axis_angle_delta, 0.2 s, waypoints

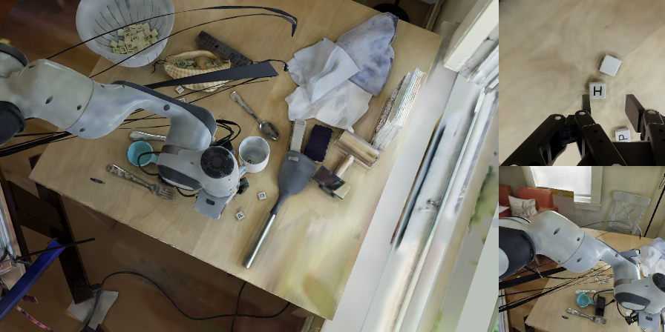R 644 -296 28, 0 -1 -100, 100 -1 0, 42. Camera 572 -611 1395, 12 26 -96, 92 -39 1

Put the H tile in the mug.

position: -0.3 0.2 -0.4; rotation: 0.70 0.66 -0.27 0.1; gripper: 4.2
